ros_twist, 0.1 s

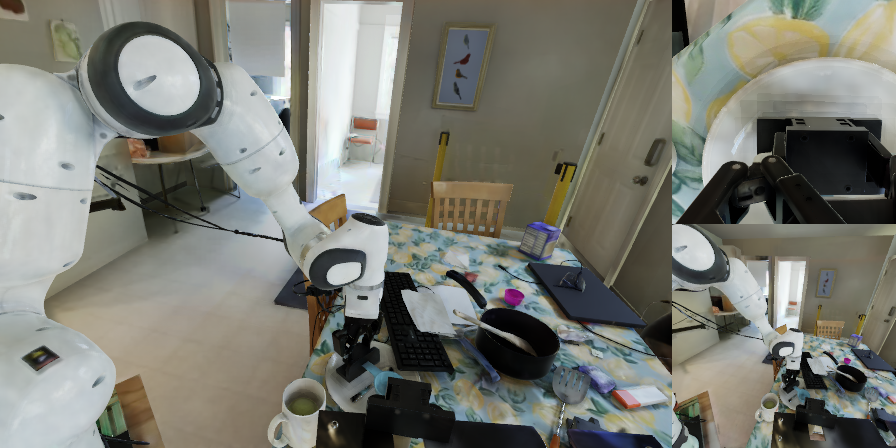R 526 -26 63, -1 -2 -100, 100 0 -1, 54. Camera 91 -407 655, 61 67 -41, 76 -65 6

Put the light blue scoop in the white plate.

twist: {linear: {x: -0.002, y: -0.001, z: -0.027}, angular: {x: 0.00, y: 0.00, z: 0.00}}
gripper: {position: 0.015}
